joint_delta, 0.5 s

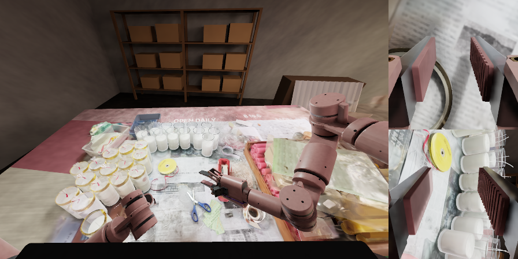R joints -7 86 -18 -124 2 83 29, 384 -39 203, 62 65 -44, 45 16 88, 37. L joints -83 -118 151 -111 45 119 -79, 341 230 27, 32 17 -93, 48 -88 1, 28. Torso joints 135. Base. Camera 53 2 703, 80 0 -60, -1 -100 0

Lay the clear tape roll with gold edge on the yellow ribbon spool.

R500500500500500500500501 L499496503493496519497499 B500500500
